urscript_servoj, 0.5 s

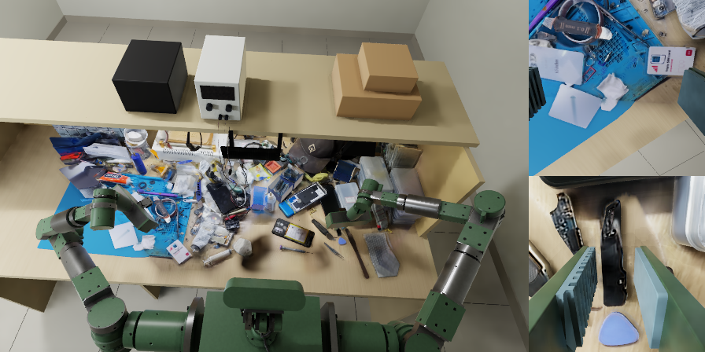R joints 20 59 -34 -101 95 57 56, 454 -304 24, 17 4 -98, 17 -98 -1, 24. L joints -157 -45 125 -140 -91 124 -40, 356 404 229, 27 -3 -96, -65 -75 -15, 86. Camera -108 11 1195, 56 0 -83, 4 -100 3
servoj([0.3469, 1.0367, -0.6021, -1.7611, 1.6538, 1.0006, 0.9839]) # right
rq_move(183) # right
servoj([-2.7332, -0.7845, 2.1864, -2.4402, -1.5804, 2.1603, -0.7023]) # left
rq_move(0) # left

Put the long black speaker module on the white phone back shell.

servoj([0.3261, 1.0428, -0.6090, -1.7599, 1.6343, 0.9837, 0.9920]) # right
rq_move(194) # right
servoj([-2.7379, -0.7913, 2.1915, -2.4347, -1.5782, 2.1620, -0.7041]) # left
